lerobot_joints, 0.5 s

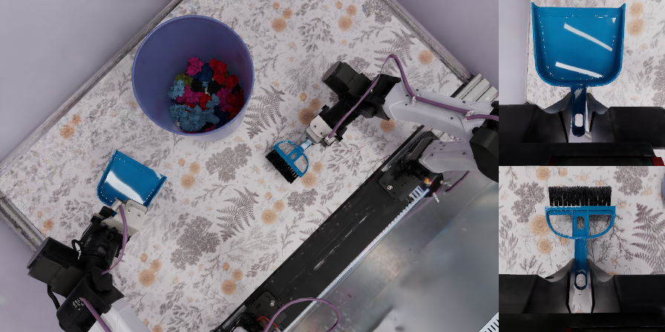R joints 8 86 40 -30 -53 -72, 237 -153 47, 3 81 -58, 100 -4 0, 18. L joints 7 100 93 -56 32 82, 425 304 194, 46 -47 -75, -89 -24 -39, 21. Camera 271 37 970, 3 -3 -100, -70 -72 0
{"right_j1.pos": 8.2, "right_j2.pos": 86.2, "right_j3.pos": 40.1, "right_j4.pos": -29.5, "right_j5.pos": -52.9, "right_j6.pos": -72.0, "right_grip.pos": 21, "left_j1.pos": 7.4, "left_j2.pos": 100.1, "left_j3.pos": 93.2, "left_j4.pos": -56.0, "left_j5.pos": 31.9, "left_j6.pos": 81.9, "left_grip.pos": 24}

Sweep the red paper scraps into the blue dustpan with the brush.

{"right_j1.pos": 8.2, "right_j2.pos": 86.7, "right_j3.pos": 40.1, "right_j4.pos": -29.5, "right_j5.pos": -52.9, "right_j6.pos": -72.0, "right_grip.pos": 0, "left_j1.pos": 6.1, "left_j2.pos": 107.9, "left_j3.pos": 90.1, "left_j4.pos": -52.7, "left_j5.pos": 36.8, "left_j6.pos": 77.5, "left_grip.pos": 0}
